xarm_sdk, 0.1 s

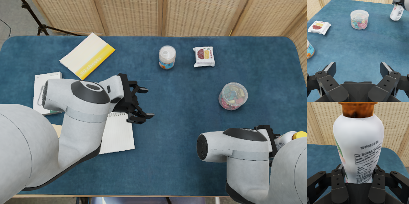R 393 -429 103, 15 -90 -42, -99 -17 0, 46. L 498 27 150, 23 -73 -64, -95 -30 0, 85. Camera 234 -14 824, 37 3 -93, 7 -100 -1
right.set_servo_cartesian([392.8, -428.6, 103.4, -179.8, -65.4, -80.5])
right.set_gripper_position(457)
left.set_servo_cartesian([497.5, 26.6, 150.0, -179.7, -49.9, -72.7])
left.set_gripper_position(850)

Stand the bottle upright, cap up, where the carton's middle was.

right.set_servo_cartesian([391.7, -427.9, 102.1, -180.5, -63.6, -79.9])
right.set_gripper_position(299)
left.set_servo_cartesian([497.6, 26.6, 150.0, -179.8, -49.9, -72.6])
left.set_gripper_position(846)
